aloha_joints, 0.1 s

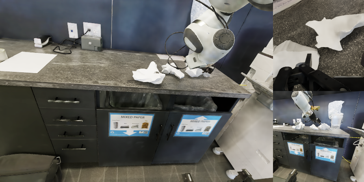R joints 49 41 -52 -103 165 184 68, 702 -69 98, 73 -31 -61, -51 -84 -17, 88. Camera 28 382 368, 82 -15 -55, -10 -99 13
[0.849, 0.708, -0.907, -1.792, 2.873, 3.216, 1.187, 1.00]

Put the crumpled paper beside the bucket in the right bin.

[0.856, 0.724, -0.909, -1.786, 2.823, 3.218, 1.240, 1.00]
